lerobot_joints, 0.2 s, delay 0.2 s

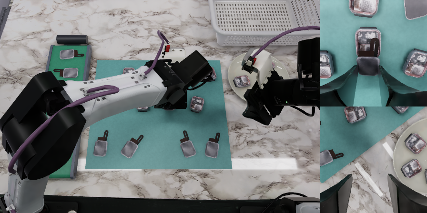R joints 1 76 52 -40 -31 -48, 279 -230 111, 34 53 -78, 83 -55 -1, 59. L joints -51 122 89 -37 -21 -48, 319 -24 30, 48 -1 -87, 1 -100 1, 34. Camera 7 3 704, 40 0 -92, 2 -100 1
{"right_j1.pos": 1.2, "right_j2.pos": 76.2, "right_j3.pos": 51.8, "right_j4.pos": -40.4, "right_j5.pos": -31.1, "right_j6.pos": -47.5, "right_grip.pos": 66, "left_j1.pos": -51.3, "left_j2.pos": 121.5, "left_j3.pos": 88.5, "left_j4.pos": -37.2, "left_j5.pos": -21.2, "left_j6.pos": -48.1, "left_grip.pos": 38}

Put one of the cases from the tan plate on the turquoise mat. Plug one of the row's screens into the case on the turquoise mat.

{"right_j1.pos": 1.2, "right_j2.pos": 76.2, "right_j3.pos": 51.8, "right_j4.pos": -40.4, "right_j5.pos": -31.1, "right_j6.pos": -47.5, "right_grip.pos": 67, "left_j1.pos": -51.2, "left_j2.pos": 120.5, "left_j3.pos": 87.8, "left_j4.pos": -37.8, "left_j5.pos": -21.2, "left_j6.pos": -48.0, "left_grip.pos": 26}
